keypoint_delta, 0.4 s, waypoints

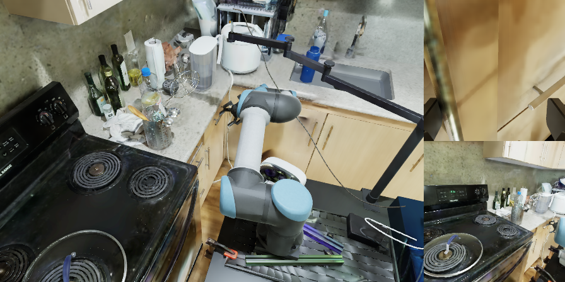R 76 1063 1240, -79 56 -23, 61 76 -24, 76. Camera 1109, 0 71 71, 100 0 0

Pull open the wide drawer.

R509483499516536488530509484
